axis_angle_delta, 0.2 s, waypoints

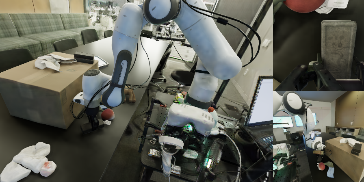R 509 159 33, 1 1 -100, -77 63 0, 52. Camera 199 652 664, 15 -83 -53, -95 -28 16

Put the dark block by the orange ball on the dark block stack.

position: 0.0 -0.4 6.8; rotation: -0.15 0.06 -0.99 2.3; gripper: 1.2
